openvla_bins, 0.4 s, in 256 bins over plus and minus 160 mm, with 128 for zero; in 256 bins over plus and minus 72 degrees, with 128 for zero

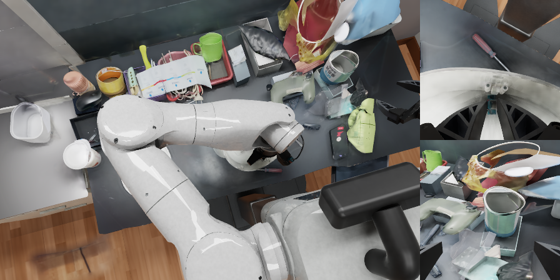R 542 -136 818, -52 -52 68, 78 -61 13, 89. L 168 39 851, 9 26 96, -72 68 -12, 20. Camera 1009, 0 -18 -98

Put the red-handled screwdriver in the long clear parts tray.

128 128 128 128 128 128 254 153 119 76 128 125 122 81
